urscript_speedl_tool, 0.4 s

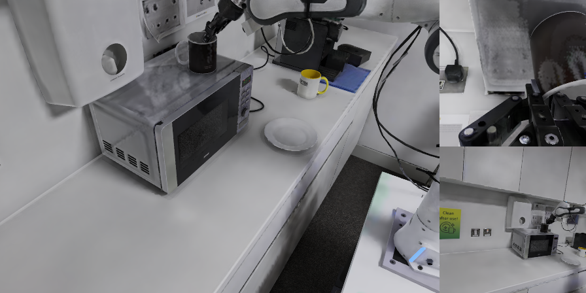R -26 407 997, -50 81 29, -52 -2 -85, 10. Camera 745, 1 65 76, 100 -2 0

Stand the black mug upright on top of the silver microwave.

speedl(in_tool([0.000, -0.001, 0.000, 0.00, 0.00, 0.00]), a=5)
rq_move(255)
